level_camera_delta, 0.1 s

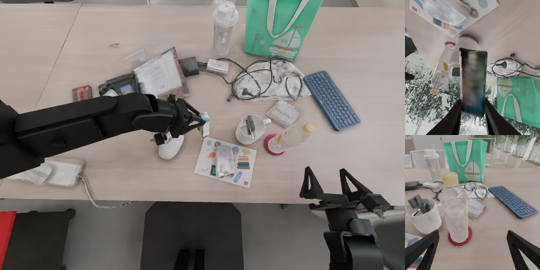R 320 434 28, 6 26 97, 100 0 -6, 88. L -13 429 178, 77 63 15, -41 30 86, 29. Camera 625, -1 96 29, 100 1 0

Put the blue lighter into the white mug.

R500500500500500500501 L521481514512514499489
